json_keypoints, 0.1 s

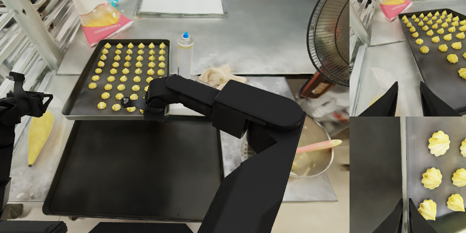R 481 -93 118, 13 22 -97, 99 0 14, 8. L 525 275 178, 83 -18 -52, -21 -98 0, 32. Camera 96 -175 713, 54 0 -84, 0 -100 1
{"right": {"points": [464.7, -119.9, 233.4, 466.9, -93.3, 115.6, 494.8, -93.3, 119.5]}, "left": {"points": [424.8, 296.1, 240.8, 519.4, 249.2, 178.0, 530.4, 300.3, 178.2]}}

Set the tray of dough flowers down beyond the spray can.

{"right": {"points": [463.4, -87.5, 227.7, 470.3, -61.5, 110.4, 490.0, -63.4, 112.8]}, "left": {"points": [424.8, 295.9, 240.9, 519.2, 248.4, 178.0, 530.5, 300.8, 178.2]}}
